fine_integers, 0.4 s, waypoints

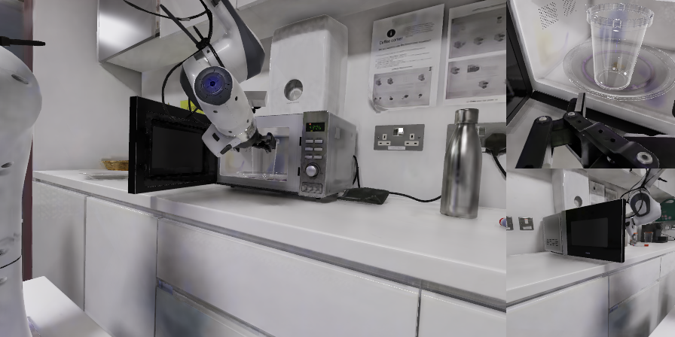R 583 5 141, 88 38 -30, 40 -92 0, 88. Camera -36 -454 120, 80 59 -4, 59 -80 4
58347,499,14119,-23046,-4788,-16968,8800

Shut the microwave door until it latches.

54359,2522,19119,-22305,-6468,-15961,3472
